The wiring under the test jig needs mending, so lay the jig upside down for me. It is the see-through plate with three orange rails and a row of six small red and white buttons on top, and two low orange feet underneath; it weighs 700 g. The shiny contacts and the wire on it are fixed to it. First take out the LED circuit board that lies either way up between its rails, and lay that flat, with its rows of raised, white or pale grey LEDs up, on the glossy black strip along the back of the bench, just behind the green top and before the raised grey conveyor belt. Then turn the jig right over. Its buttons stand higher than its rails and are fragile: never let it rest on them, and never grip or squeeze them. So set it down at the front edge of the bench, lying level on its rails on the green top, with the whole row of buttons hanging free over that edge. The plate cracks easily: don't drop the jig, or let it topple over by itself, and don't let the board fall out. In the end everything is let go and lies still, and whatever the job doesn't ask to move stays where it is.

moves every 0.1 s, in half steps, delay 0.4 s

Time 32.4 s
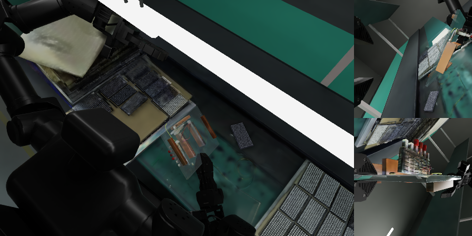C561 R521705327483486598566425500009e553653215 L489651397586531460511567573059e364624391

R502514479494502487492
R501516475495500483492
R502518470494498481492
R503514476494500487492
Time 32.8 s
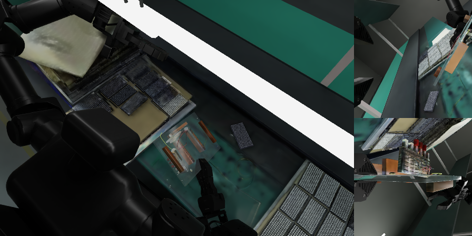C561 R520708323479491597555416504009e552649213 L489651397586531460511567573059e364624391

R502514479494502487492
R499516475495500483492
R500518471495498483492
R501514477496500487492
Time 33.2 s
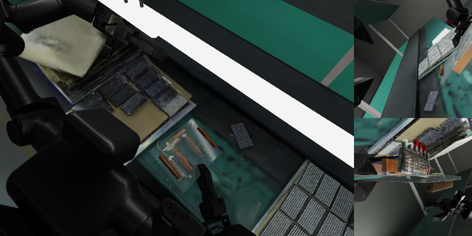C561 R520710318475497597543410508009e551645211 L489651397586531460511567573059e364624391

R502514479496502487492
R501514475495500483492
R500516471492500481492
R501512477496500487492
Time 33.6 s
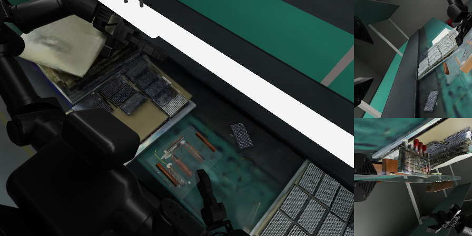C561 R519713314473503596531406511009e550642209 L489651397586531460511567573059e364624391

R499512477496500487492
R501514477495500485492
R501514475495500485492
R499512477496500487492
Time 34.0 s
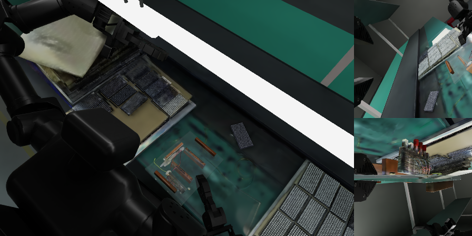C561 R519716309472510595516402515009e548637208 L489651397586531460511567573059e364624391

R499512477496502487492
R500510479497502488492
R501508481495500491492
R501508483497500490492
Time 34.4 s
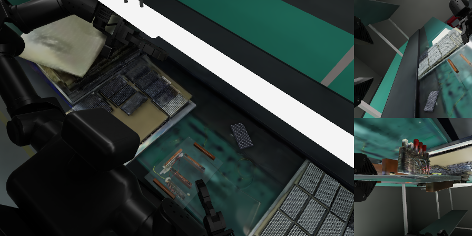C561 R518719305471516594503402518009e547634207 L489651397586531460511567573059e364624391

R502508485498502492492
R500506485496502495492
R500504487498502494492
R501504489498502494492
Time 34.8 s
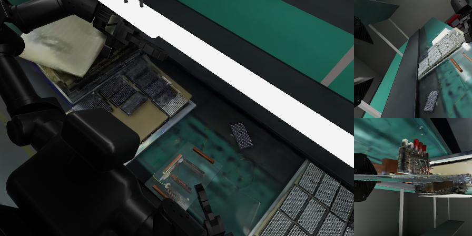C561 R518721302471521593494402520009e546632206 L489651397586531460511567573059e364624391

R501506489499502496492
R501504489499502496492
R501504489499502496492
R501504489497502497492
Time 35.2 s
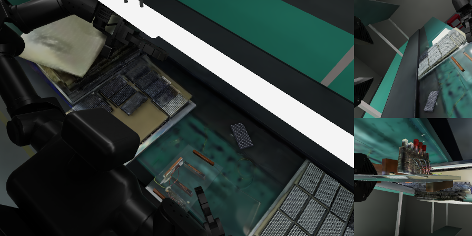C561 R518722299471524593486403521009e545630205 L489651397586531460511567573059e364624391

R501504489
R502502491499504498492
R502502491499504496492
R500502492
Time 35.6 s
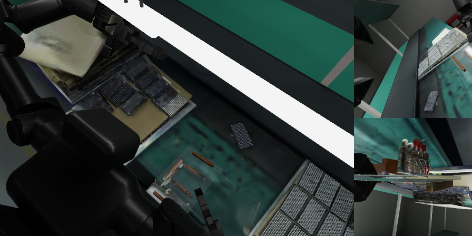C561 R518723298472526592482404522009e545629205 L489651397586531460511567573059e364624391

R500502492499502498492
R500502494
R502502493499502498492
R502502491
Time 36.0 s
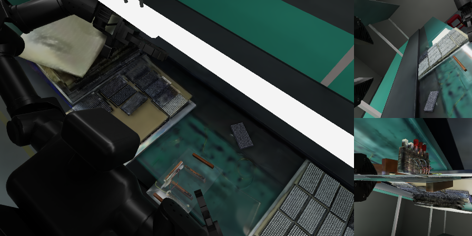C561 R518724297473528592479405523009e544628205 L489651397586531460511567573059e364624391

R502502491498502499492
R502502491
R502502493499502498492
R500502494499502496492
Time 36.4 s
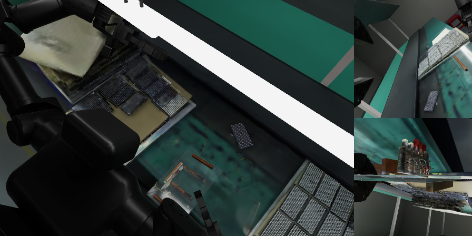C561 R517724296473529592477405523009e544628205 L489651397586531460511567573059e364624391

R500502494
R501498496
R501498498
R501498498
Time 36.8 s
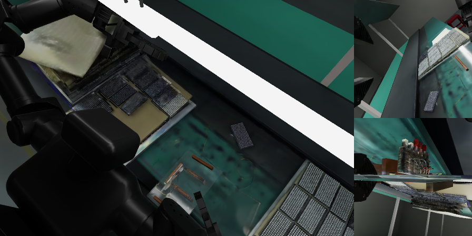C561 R517725295473530591475406523009e544627205 L489651397586531460511567573059e364624391

hold
hold
hold
hold
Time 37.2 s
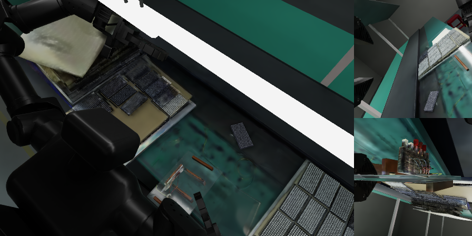C561 R517725295473531591474407524009e543627204 L489651397586531460511567573059e364624391

R501512498
R501524498
R499530498501500502492
R498528499
R499530498
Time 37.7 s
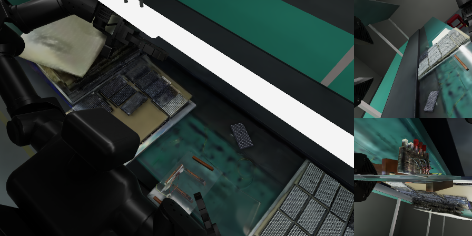C561 R517725295474531592474406524009e544627205 L489651397586531460511567573059e364624391

R501528498
R499528498500502500492
R500530500
R498528499
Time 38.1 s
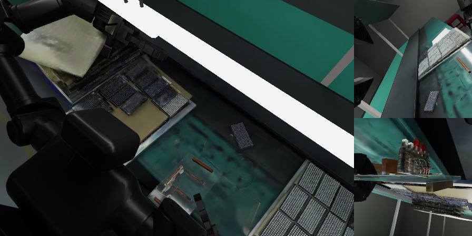C561 R517731294474530592475406524009e546633206 L489651397586531460511567573059e364624391

R503526495501500502514
R506524492
R508524491
R508526491498500499496
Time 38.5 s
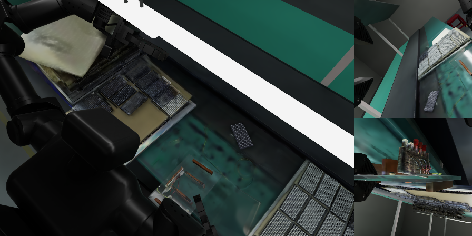C561 R518736294475530592475406524009e547637207 L489651397586531460511567573059e364624391

R508526491498500499493
R506524492498500499494
R506522492
R504520493
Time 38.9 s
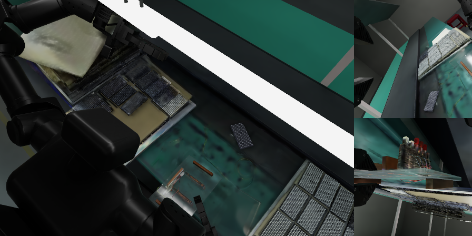C561 R519739294475528593476405522020e549642208 L489651397586531460511567573059e364624391

R504520493
R504520493
R504518493
R503516495
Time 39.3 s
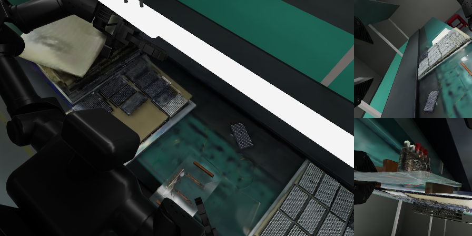C561 R520743293475528593476405522015e549645209 L489651397586531460511567573059e364624391

R503516495
R503514495498500499504
R503516495
R503516495
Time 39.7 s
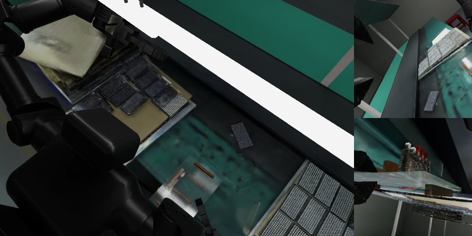C561 R520745292475528593476405522015e550646209 L489651397586531460511567573059e364624391

R503514495
R503512495
R503512495
R503512495
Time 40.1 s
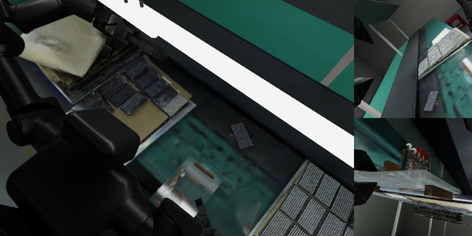C561 R520746292475528593476406522018e550648210 L489651397586531460511567573059e364624391

R503512495
R503512495498500501505
R503514495498500501505
R503514495
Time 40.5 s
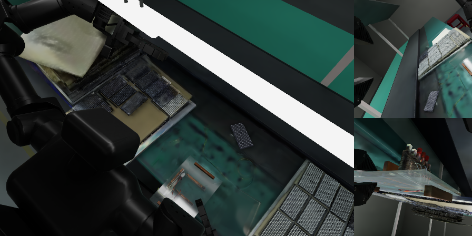C561 R520747292475528593476406522019e550649210 L489651397586531460511567573059e364624391

R502514493
R502514493
R503514495
R503510495
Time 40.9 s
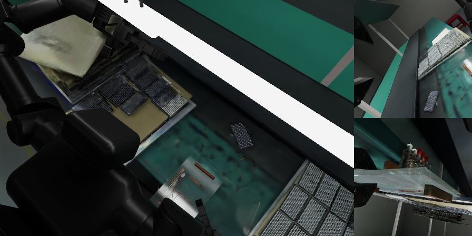C561 R521748292474528593476405522022e550650210 L489651397586531460511567573059e364624391

R501508496
R501508496
R501508496
R501508496
